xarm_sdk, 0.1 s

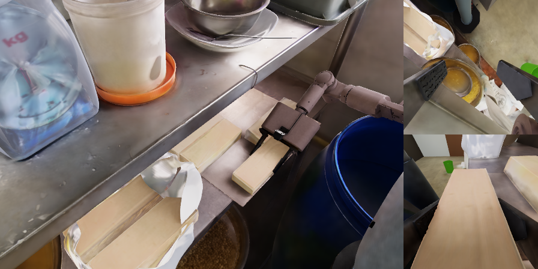R 374 -273 28, 1 87 -49, 100 -1 1, 79. L 302 436 431, -4 -6 -100, -70 71 -1, 82. Camera 126 277 775, 46 -49 -74, -73 -68 0
right.set_servo_cartesian([374.1, -273.3, 27.8, 179.3, -60.9, 90.1])
right.set_gripper_position(819)
left.set_servo_cartesian([302.0, 436.2, 430.9, -179.2, -4.4, -135.4])
left.set_gripper_position(848)

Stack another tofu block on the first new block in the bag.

right.set_servo_cartesian([373.7, -273.3, 27.8, 179.3, -60.9, 90.1])
right.set_gripper_position(759)
